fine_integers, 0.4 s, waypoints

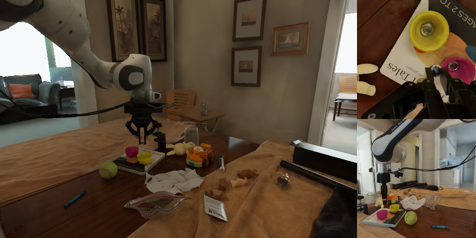R 649 275 91, 0 3 -100, -85 53 2, 18. Camera 207 -453 415, 64 72 -26, 75 -66 -1
64898,27531,9081,-15240,27352,441,1771

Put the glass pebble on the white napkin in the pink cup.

62037,31138,8019,-15085,27548,0,4
